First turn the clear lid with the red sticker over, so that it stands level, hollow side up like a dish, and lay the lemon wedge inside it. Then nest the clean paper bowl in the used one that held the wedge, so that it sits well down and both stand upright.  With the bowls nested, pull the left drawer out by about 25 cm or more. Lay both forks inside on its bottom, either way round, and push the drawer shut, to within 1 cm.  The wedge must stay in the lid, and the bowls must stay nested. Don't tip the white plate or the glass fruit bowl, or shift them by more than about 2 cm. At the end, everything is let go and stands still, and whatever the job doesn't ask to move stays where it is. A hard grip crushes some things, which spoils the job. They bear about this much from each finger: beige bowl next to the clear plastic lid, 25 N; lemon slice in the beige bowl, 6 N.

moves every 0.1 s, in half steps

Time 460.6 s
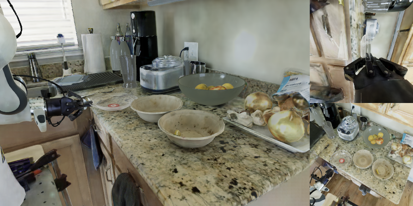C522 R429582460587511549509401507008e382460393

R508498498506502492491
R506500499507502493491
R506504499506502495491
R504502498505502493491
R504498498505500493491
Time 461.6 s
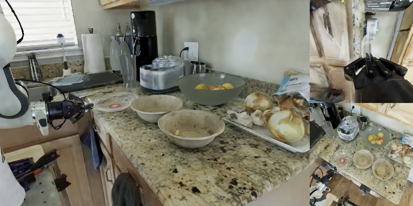C522 R430585460587510549508400506008e381463395

R503488499
R501490498
R500492500
R501494498
R499496497
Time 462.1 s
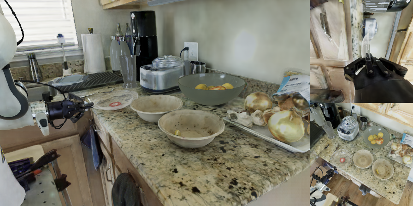C522 R430584460587507549505400504008e381464396

hold
hold
hold
hold
hold
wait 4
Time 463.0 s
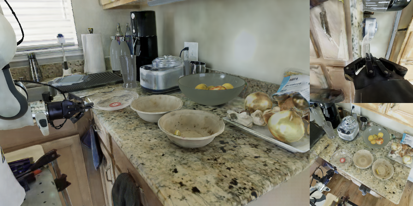C522 R430584460587507548506400504008e381464396

R500498500499500502519
R500498500499500502519
R500498500499500502519
R500498500499500502511
hold
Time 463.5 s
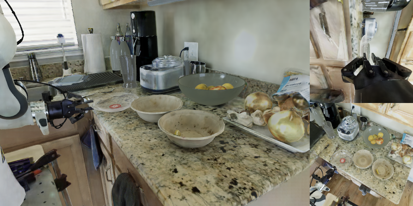C522 R430583460587507548506400503027e381464396

hold
hold
R501504498
R501504498
hold
hold
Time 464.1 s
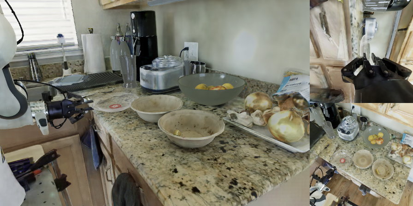C522 R430583460587507548506400504027e381463395

hold
R476498489
R454496476
R433468464
R420436458
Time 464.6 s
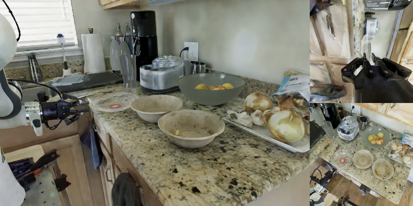C522 R425584456588510547509400505027e381461394

R434392465502496494500
R452362475503496495500
R477386484537500513500
R493420488571506534500
R502458489599510550500
